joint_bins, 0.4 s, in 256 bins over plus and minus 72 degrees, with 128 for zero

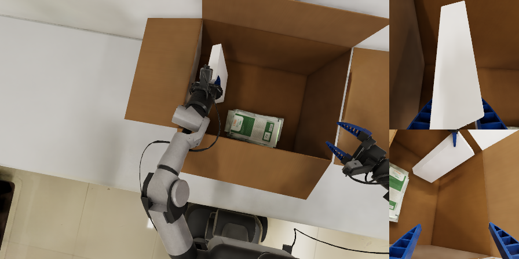R joints 38 -129 -47 -90 6 -41 -37, 515 -195 507, 51 71 -49, 65 6 76, 90. L joints 62 163 43 -68 -43 -11 -107, 678 253 339, 76 -16 -63, -3 -98 22, 37. Camera 371 249 1450, 8 3 -100, 19 -98 -2

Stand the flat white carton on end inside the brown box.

128 128 128 128 128 128 128 225 130 129 128 128 128 130 128 0
